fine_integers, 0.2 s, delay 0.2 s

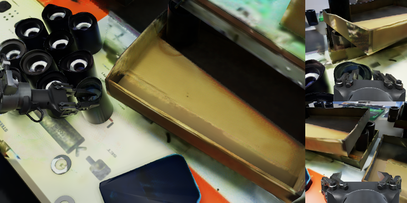R 405 -447 184, 73 31 -61, 37 -93 -3, 89. L 416 160 117, 73 -44 -52, -51 -86 0, 34. Camera 199 -221 816, 39 31 -87, 63 -78 0
40492,-44716,18445,-26091,-4840,-12754,8940,41617,15987,11664,24404,-6712,13690,3408

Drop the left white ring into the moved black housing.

40492,-44716,18445,-26091,-4840,-12754,8940,41825,16051,11989,24403,-6705,13790,3401
